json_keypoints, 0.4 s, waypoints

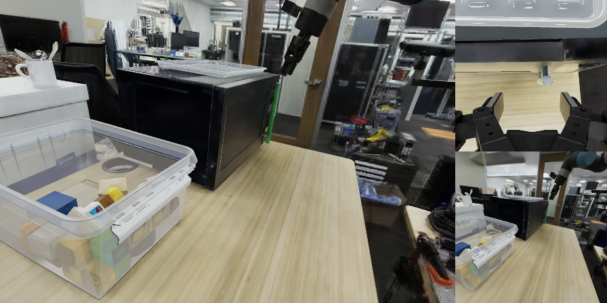R 537 -333 279, 29 0 -96, -2 -100 0, 60. Camera 378 414 332, 36 -84 -41, -90 -43 10
{"arm": {"points": [502.3, -332.4, 393.9, 537.6, -292.7, 279.1, 536.3, -372.7, 278.9]}}

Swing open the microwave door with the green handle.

{"arm": {"points": [516.6, -353.5, 360.8, 552.3, -313.3, 246.2, 552.0, -393.3, 246.0]}}
